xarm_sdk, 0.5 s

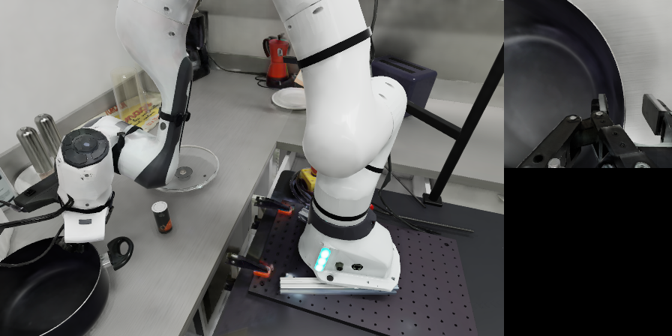R -173 540 99, 4 40 -91, 99 -12 -1, 39. Camera -485 25 682, 74 25 -62, 32 -95 0
arm.set_servo_cartesian([-172.6, 539.6, 98.6, -179.6, -23.9, 82.7])
arm.set_gripper_position(382)

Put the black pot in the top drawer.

arm.set_servo_cartesian([-175.0, 547.4, 85.8, -180.2, -23.9, 82.1])
arm.set_gripper_position(0)
